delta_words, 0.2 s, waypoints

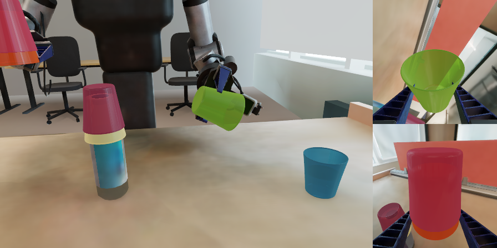R -301 27 465, 53 14 -84, -84 0 -54, 77. L 48 129 498, -7 11 -99, 41 -90 -12, 66. Camera 311, -1 31 95, 100 3 0

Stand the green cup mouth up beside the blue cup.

R right 0 close 27 L right 7 down 8 near 1 tipaway 1 tipright 10 close 16
